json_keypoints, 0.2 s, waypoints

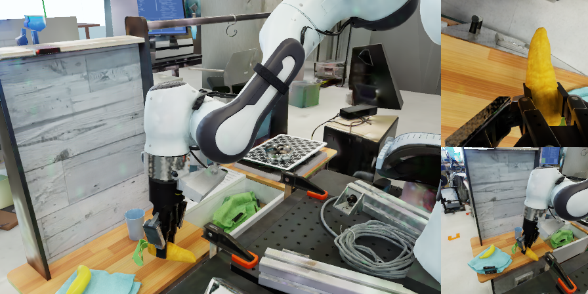R 492 128 65, -4 13 -99, -37 92 13, 27. Camera -7 520 554, 61 -69 -38, -75 -66 0
{"arm": {"points": [496.4, 113.1, 183.6, 500.4, 106.6, 61.6, 483.1, 149.6, 67.7]}}

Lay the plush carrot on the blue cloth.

{"arm": {"points": [496.2, 112.7, 186.1, 494.9, 117.9, 65.8, 487.5, 136.5, 68.3]}}
